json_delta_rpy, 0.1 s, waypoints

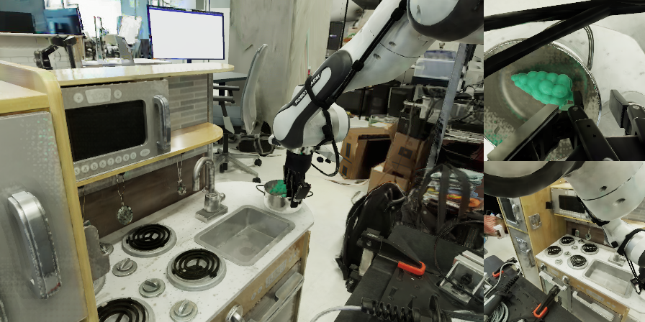R 651 -352 50, 6 -4 -100, -82 57 -8, 30. Camera 233 397 496, 59 -72 -36, -76 -65 4

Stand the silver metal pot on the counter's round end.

{"arm": {"position": {"x": -12.5, "y": 7.8, "z": 67.5}, "rotation": {"roll": 0.2, "pitch": -0.1, "yaw": 0.6}}}
